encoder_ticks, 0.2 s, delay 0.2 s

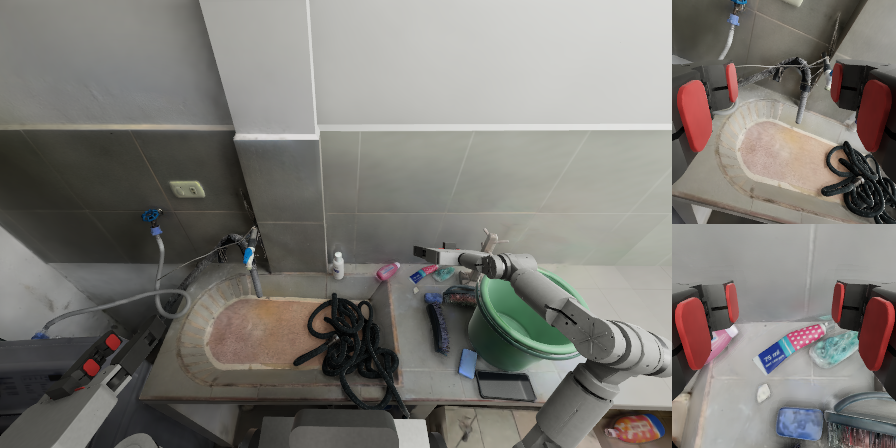R joints -116 -72 -86 90 -19 20 4, 742 -362 161, 71 6 -71, 0 -100 -8, 106. L joints 15 -70 -82 -107 -158 77 -20, 255 507 432, 93 2 -36, 13 -95 29, 106. Camera -46 2 1109, 70 3 -71, 2 -100 -2
727,1232,1067,3075,1837,2271,2097,106,2222,1248,1111,828,251,2925,1815,106

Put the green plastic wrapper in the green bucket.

600,1222,1058,3091,1827,2138,2107,106,2223,1247,1109,824,250,2923,1814,106
